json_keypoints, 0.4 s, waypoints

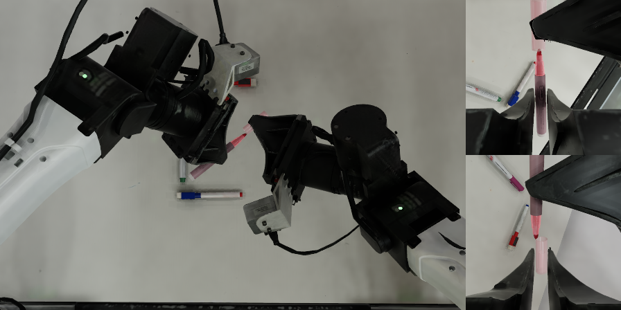R 311 -46 146, 29 84 -47, 39 34 85, 12. L 281 9 147, -2 -63 -78, -67 -57 47, 10. Camera 163 -14 736, 18 0 -98, 1 -100 0
{"right": {"points": [276.1, -146.2, 202.5, 304.3, -51.3, 132.9, 316.7, -40.4, 160.0]}, "left": {"points": [282.9, 84.8, 239.7, 270.6, 0.8, 153.6, 290.9, 17.7, 139.4]}}

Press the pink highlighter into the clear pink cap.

{"right": {"points": [255.8, -124.1, 199.2, 278.8, -25.1, 134.6, 286.9, -18.0, 151.5]}, "left": {"points": [288.0, 81.7, 242.0, 282.9, -2.7, 156.2, 296.8, 8.3, 146.9]}}
